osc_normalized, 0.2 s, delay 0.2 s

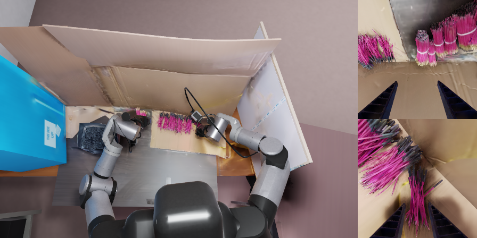R 469 -176 22, 33 19 -92, 61 -79 5, 39. L 529 149 131, 40 -11 -91, 25 97 -1, 70. Camera 124 -14 1261, 31 -3 -95, -12 -99 -1

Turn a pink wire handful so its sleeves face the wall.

[-0.001, -0.001, -0.024, 0.000, 0.000, 0.000, 0.23, 0.000, 0.000, 0.000, 0.000, 0.000, 0.000, -0.35]
